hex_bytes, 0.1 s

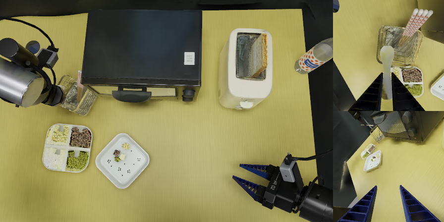R 171 690 -48, -82 42 39, 57 53 63, 47. L -377 676 170, -17 97 16, 94 21 -28, 18. Camera 844, -5 98 18, 100 5 0

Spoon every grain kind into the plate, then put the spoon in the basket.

8008008008008008008B48128078577F48187DEFFF
